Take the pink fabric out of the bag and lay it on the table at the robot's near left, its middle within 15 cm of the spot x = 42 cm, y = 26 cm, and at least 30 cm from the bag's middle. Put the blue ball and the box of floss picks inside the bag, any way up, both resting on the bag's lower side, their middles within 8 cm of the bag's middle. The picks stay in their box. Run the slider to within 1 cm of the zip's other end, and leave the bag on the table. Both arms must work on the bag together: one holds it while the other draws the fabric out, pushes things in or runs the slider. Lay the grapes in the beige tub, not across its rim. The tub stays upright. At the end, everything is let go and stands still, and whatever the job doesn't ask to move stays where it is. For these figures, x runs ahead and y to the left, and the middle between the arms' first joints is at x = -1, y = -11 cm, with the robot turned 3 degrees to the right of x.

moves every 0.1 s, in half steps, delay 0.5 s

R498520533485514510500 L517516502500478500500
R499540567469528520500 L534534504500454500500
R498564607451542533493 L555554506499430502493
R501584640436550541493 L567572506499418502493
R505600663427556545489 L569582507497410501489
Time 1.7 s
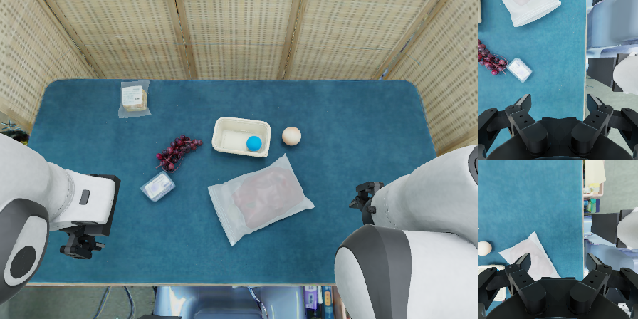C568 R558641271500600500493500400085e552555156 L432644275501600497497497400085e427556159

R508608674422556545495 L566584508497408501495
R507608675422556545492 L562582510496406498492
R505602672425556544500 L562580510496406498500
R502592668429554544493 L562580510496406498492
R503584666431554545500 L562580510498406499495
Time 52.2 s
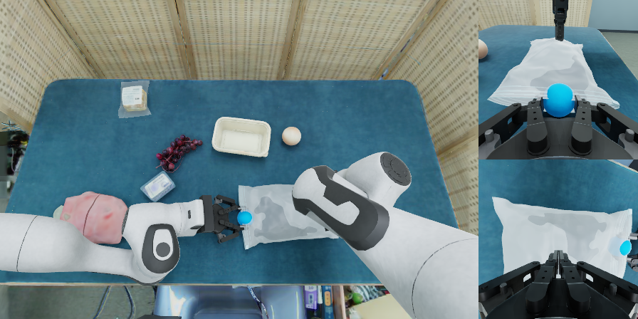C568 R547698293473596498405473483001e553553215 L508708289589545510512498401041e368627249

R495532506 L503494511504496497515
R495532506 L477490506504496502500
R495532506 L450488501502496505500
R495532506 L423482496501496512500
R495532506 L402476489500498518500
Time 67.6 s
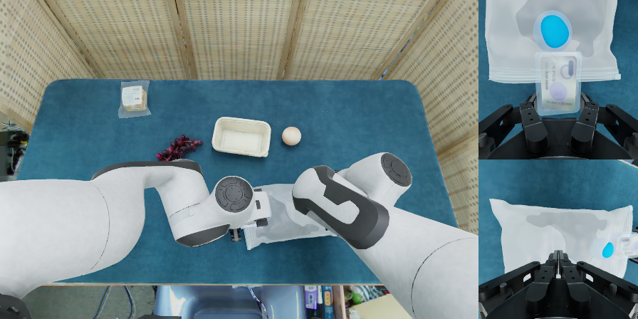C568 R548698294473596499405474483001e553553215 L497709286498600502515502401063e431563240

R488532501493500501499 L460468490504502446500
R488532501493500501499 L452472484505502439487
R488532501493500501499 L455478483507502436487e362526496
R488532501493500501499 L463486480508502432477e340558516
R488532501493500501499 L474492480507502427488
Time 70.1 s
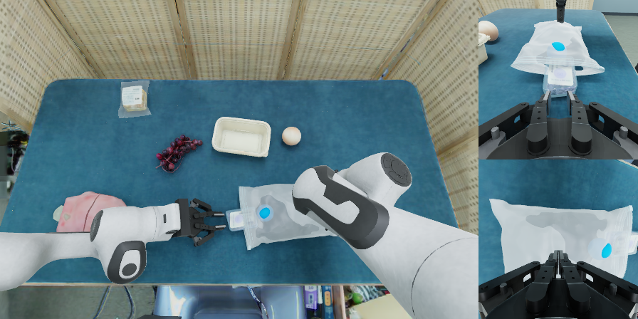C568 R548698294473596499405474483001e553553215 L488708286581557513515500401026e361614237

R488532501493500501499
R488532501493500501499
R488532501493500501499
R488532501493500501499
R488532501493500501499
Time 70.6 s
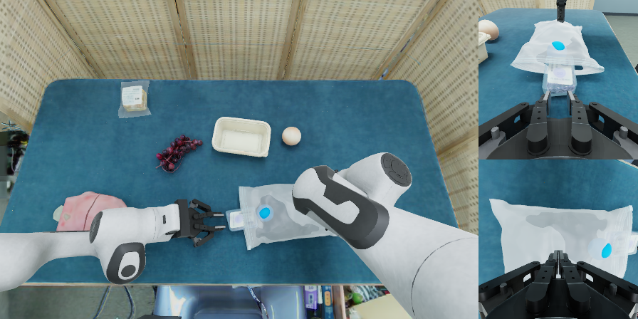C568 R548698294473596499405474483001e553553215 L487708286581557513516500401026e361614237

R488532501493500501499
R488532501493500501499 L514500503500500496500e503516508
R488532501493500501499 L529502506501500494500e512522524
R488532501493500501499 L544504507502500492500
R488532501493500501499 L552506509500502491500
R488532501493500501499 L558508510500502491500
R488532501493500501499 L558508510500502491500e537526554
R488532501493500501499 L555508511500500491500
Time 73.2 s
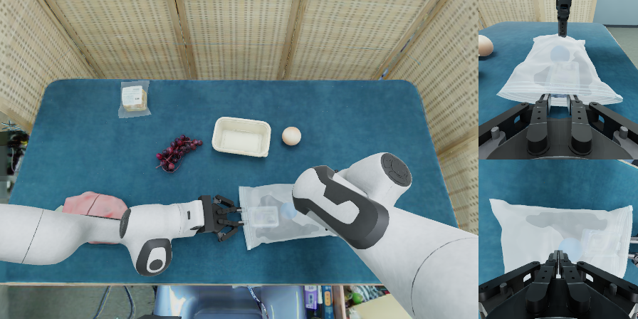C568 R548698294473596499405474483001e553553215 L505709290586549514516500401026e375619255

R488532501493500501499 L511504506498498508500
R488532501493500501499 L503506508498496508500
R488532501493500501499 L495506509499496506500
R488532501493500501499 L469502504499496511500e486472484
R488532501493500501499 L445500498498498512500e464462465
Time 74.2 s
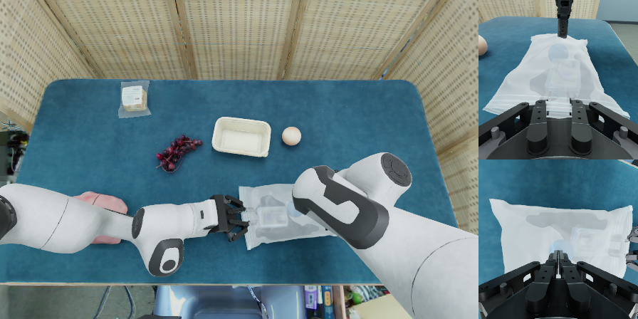C568 R548698294473596499405474483001e553553215 L511710290584553515518499402026e385612260

R488532501493500501499 L464450418485506585500
R488532501493500501499 L478452414485506601500
R488532501493500501499 L478458414488504609500
R488532501493500501499 L475476419491500613507
R488532501493500501499 L469492425493498612507
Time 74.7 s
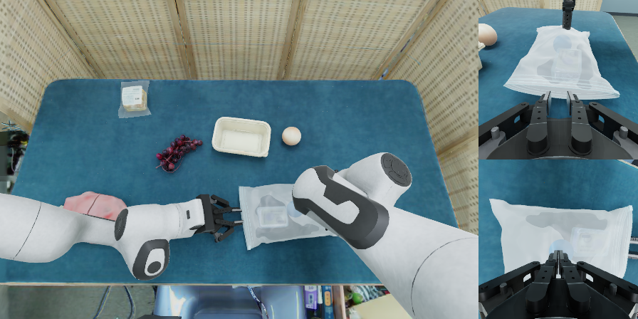C568 R548698294473596499405474483001e553553215 L500707287578561514520498402026e386598252

R488532501493500501499 L466504439494496598509
R488532501493500501499 L473504457496496581500
R488532501493500501499 L476502476495494552500
R488532501493500501499 L475504487496494529500
R488532501493500501499 L467510494494494515500
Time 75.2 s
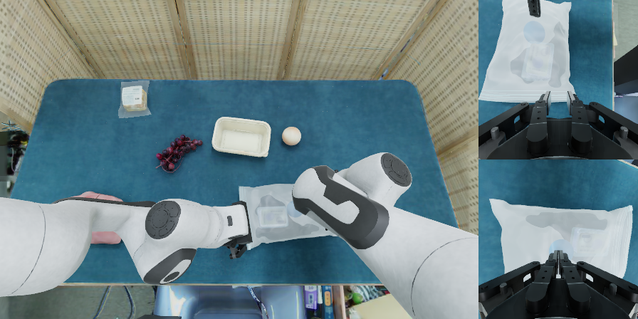C568 R548698294473596499405474483001e553553215 L506697272535594501515496401032e416562236

R488532501493500501499 L460514495492494511500
R488532501493500501499 L462514491493494510500
R488532501493500501499 L468512488493496510500
R488532501493500501499 L478510486495498506500
R488532501493500501499 L485506490
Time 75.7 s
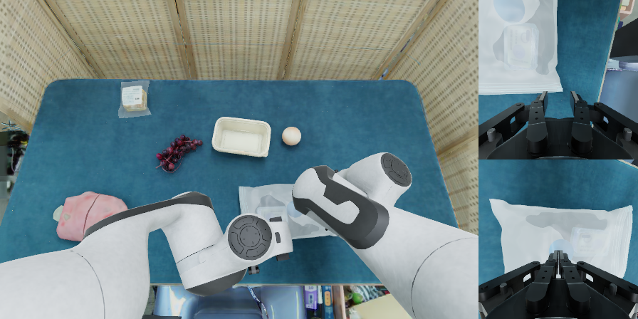C568 R548698294473596499405474483001e553553215 L508696268504600503515502401035e434554222

R488532501493500501499 L490504493
R488532501493500501499 L491502495
R488532501493500501499 L494502499
R488532501493500501499 L495500502
R488532501493500501499 L498498504
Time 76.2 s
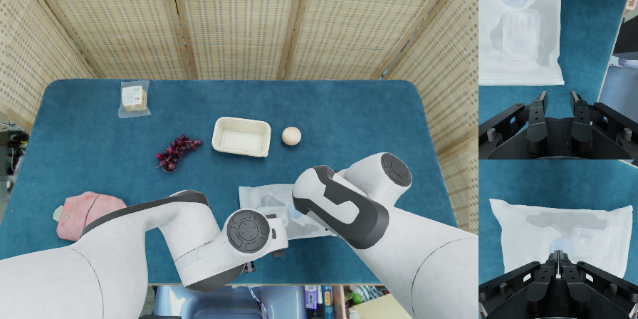C568 R548698294473596499405474483001e553553215 L504697267500600500519500402035e434554222

R488532501493500501499
R488532501493500501499
R488532501493500501499
R488532501493500501499
R488532501493500501499
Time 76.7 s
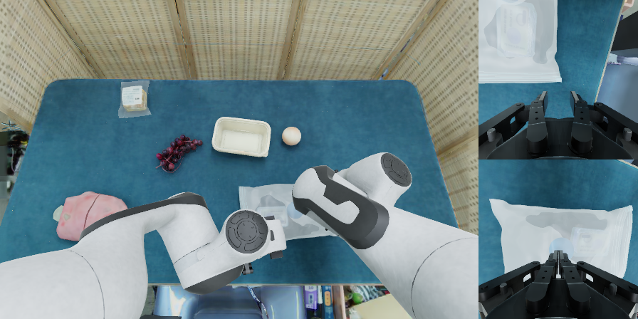C568 R548698294473596499405474483001e553553215 L503698266499600499518499402035e434554222

R488532501493500501499
R488532501493500501499
R490532497493500501499 L512514499
R490532493493500501499 L519524499
R490532493493500501499 L519526499
R490532488493500501499 L522530498
R491532486493500501499 L522530500496498495500
R490532485493500501499 L521532502494498495500
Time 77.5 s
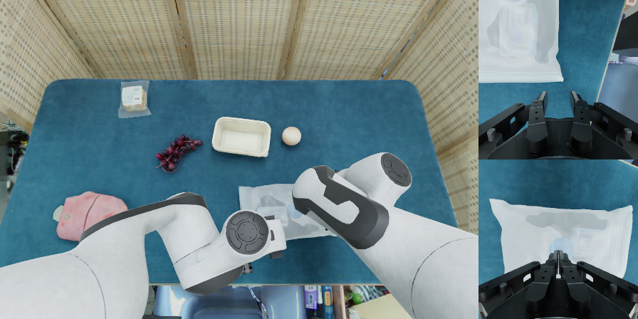C568 R548698294473596499405474483001e553553215 L503698267499600500517500402035e436554222

R490532484493500501499 L519530503494496495500
R490532484493500501499 L517532502493496496500
R490532484493498501499 L517532502495496497500
R490532484493498501499 L517532502495496497500
R490532484493500501499 L517532502
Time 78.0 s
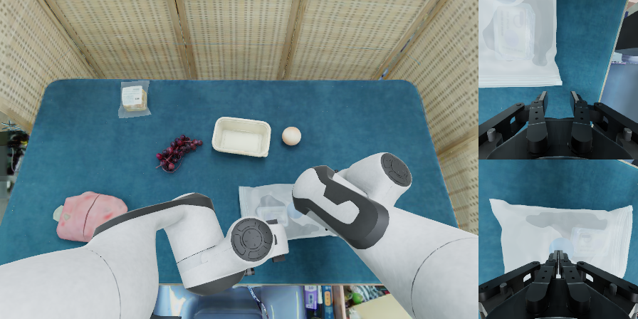C568 R548698294473596499405474483001e553553215 L504701266499600502516502401035e437555224

R490532484493500501499 L514526503
R490532484493500501499 L512522502
R490532484493500501499 L512518504
R490532484493500501499 L511516506
R490532484493500501499 L511516506
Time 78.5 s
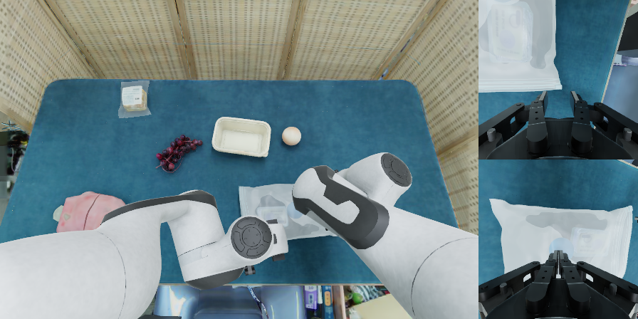C568 R548698293473596499405474483001e553553215 L505704266500600501516501401035e437557229

R490532484493500501499 L512516504
R490532484493500501499 L511516501
R490532484493500501499 L508514497
R490532484493500501499 L504510497
R490532484493498501499 L501504498
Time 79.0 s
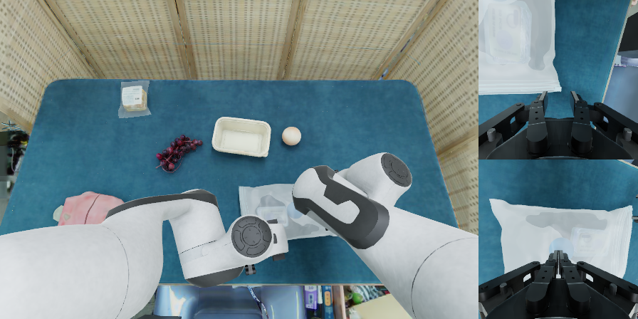C568 R548698294473596499405473483001e553553215 L505705266500600501517501401035e437558231

R490532484493498501499
R490532484493500501499 L495494502
R490532484493500501499 L495494502
R490532484493500501499 L495494502
R490532484493500501499 L495494502
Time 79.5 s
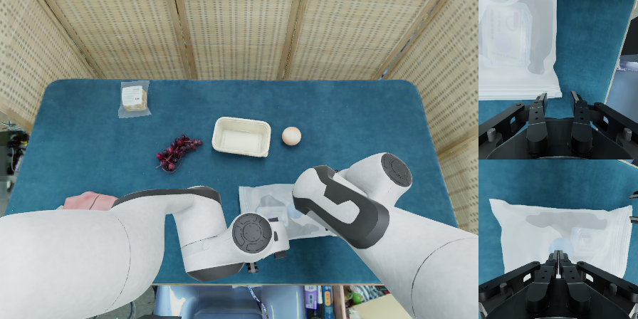C568 R548698293473596499405473483001e553553215 L507708266502600498518498402035e436560235

R490532484493500501499 L496494500
R490532484493500501499 L497494501
R490532484493500501499 L497494501
R490532484493500501499 L495494502
R490532484493500501499 L496496500
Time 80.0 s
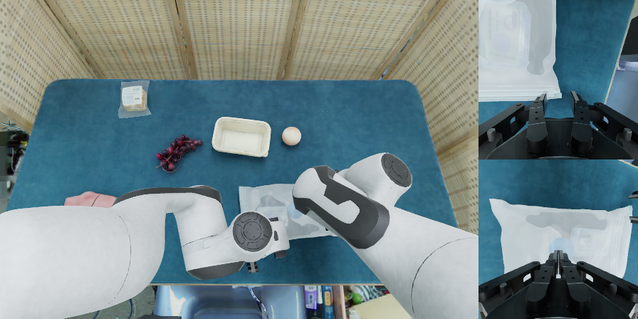C568 R548698293473596499405473483001e553553215 L507708266501600498518498402035e435560236

R490532484493500501499 L496498500
R490532484493498501499 L496500495
R490532484493498501499 L496502495
R490532484493500501499 L497504494
R490532484493500501499 L498502495
R490532484493500501499
R490532484493500501499
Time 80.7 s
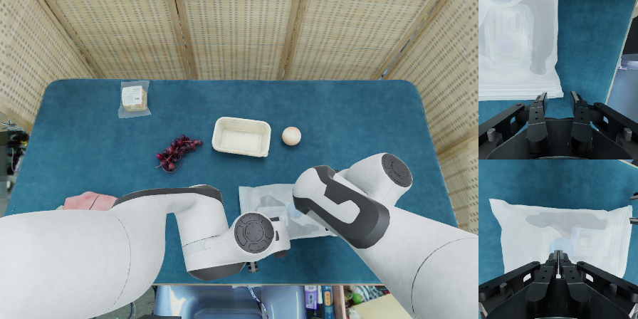C568 R548698294473596499405473483001e553553215 L507706267500600500517500402035e436560235

R490532484493500501499
R490532484493500501499
R490532484493500501499 L502500501501500498464
R490532484493500501499 L502500501501500498464
R490532484493500501499 L502500501501500498466
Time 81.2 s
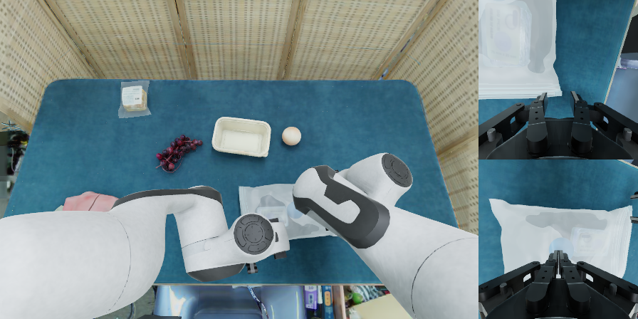C568 R548698293473596499405473483001e553553215 L506707266500600499518499402035e436560235

R490532484493500501499 L502500501500500500480
R490532484493498501499 L500500500500500500489
R490532484493498501499 L500500500500500500488
R490532484493498501499 L500500500500500500488
R490532484493500501499
R490532484493500501499
